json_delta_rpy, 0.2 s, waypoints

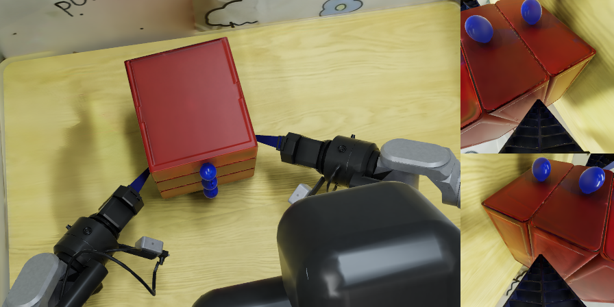R 380 -11 100, 46 78 -43, -3 50 87, 0. L 358 202 98, 63 -66 -41, -6 49 -87, 0. Camera 48 109 1266, 26 -6 -96, -21 -98 0

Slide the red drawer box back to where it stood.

{"right": {"position": {"x": -29.6, "y": 17.1, "z": 5.8}, "rotation": {"roll": 1.5, "pitch": -0.1, "yaw": 3.6}}, "left": {"position": {"x": -30.0, "y": -6.2, "z": 5.0}, "rotation": {"roll": -1.0, "pitch": 0.0, "yaw": 1.1}}}
